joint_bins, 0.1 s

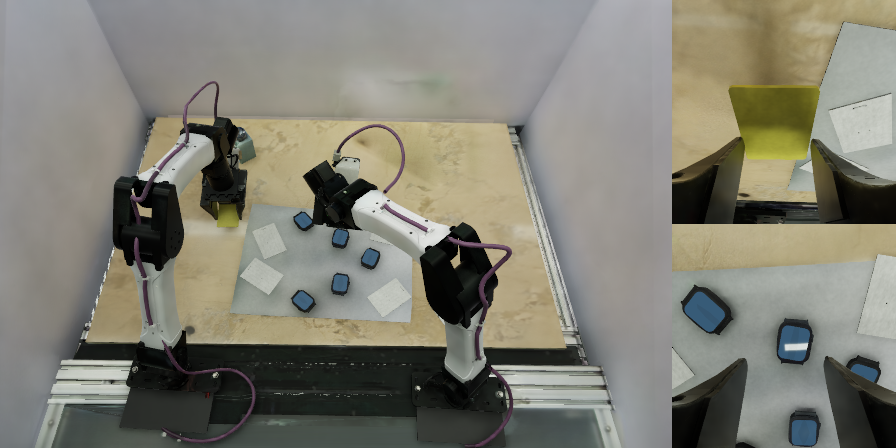R joints 43 112 89 -38 24 41, 365 -24 100, 58 1 -82, -5 -100 -5, 66. L joints -7 122 100 -66 -2 -12, 381 256 67, 3 2 -100, 10 -100 -2, 53. Camera -156 -34 966, 50 1 -86, 6 -100 2

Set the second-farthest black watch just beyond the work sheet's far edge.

128 128 127 129 129 128 192 130 130 125 131 127 131 37
